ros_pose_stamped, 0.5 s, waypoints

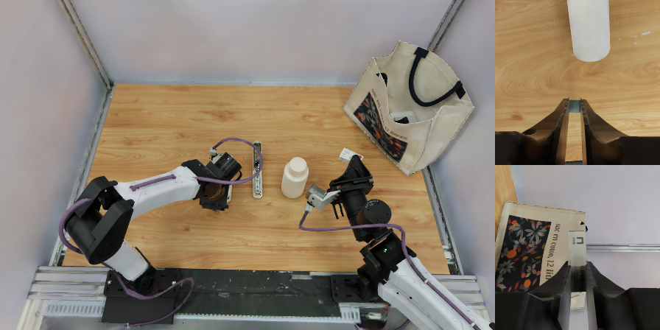R 269 -245 235, 97 22 -1, 1 0 100, 15. L 217 115 58, 32 -5 -95, -13 -99 0, 11. Camera -174 10 970, 50 2 -86, 2 -100 -1
right_pose: {position: {x: 0.2692, y: -0.2446, z: 0.2349}, orientation: {x: 0.443, y: 0.554, z: 0.552, w: 0.438}}
right_gripper: {position: 0.0148}
left_pose: {position: {x: 0.2169, y: 0.1145, z: 0.0578}, orientation: {x: 0.984, y: -0.065, z: 0.165, w: 0.013}}
left_gripper: {position: 0.0115}

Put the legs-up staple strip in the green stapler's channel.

right_pose: {position: {x: 0.2692, y: -0.2446, z: 0.2347}, orientation: {x: 0.443, y: 0.554, z: 0.552, w: 0.438}}
right_gripper: {position: 0.0117}
left_pose: {position: {x: 0.2472, y: 0.0328, z: 0.0737}, orientation: {x: 0.986, y: -0.012, z: 0.165, w: -0.003}}
left_gripper: {position: 0.0096}
